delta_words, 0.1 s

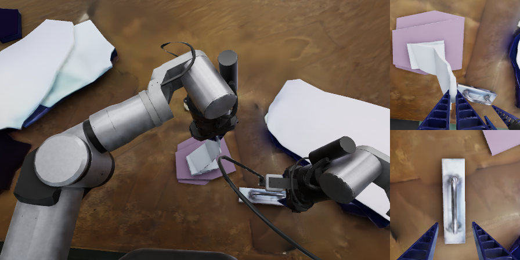R 256 736 122, -26 96 2, 8 0 100, 49. L 65 639 259, 16 99 5, 93 -17 31, 9. Camera 840, 0 91 41, 100 0 0

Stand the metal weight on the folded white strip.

R right 0 open 1 L left 6 down 28 near 1 tipaway 0 close 9
